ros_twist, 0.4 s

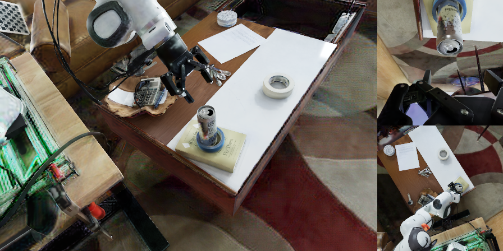R 446 -208 255, 15 -61 -78, 97 25 -1, 87. Camera 153 -582 725, 32 52 -79, 77 -63 -10

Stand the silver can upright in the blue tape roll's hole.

twist: {linear: {x: -0.001, y: 0.000, z: 0.010}, angular: {x: 0.00, y: 0.00, z: 0.00}}
gripper: {position: 0.087}
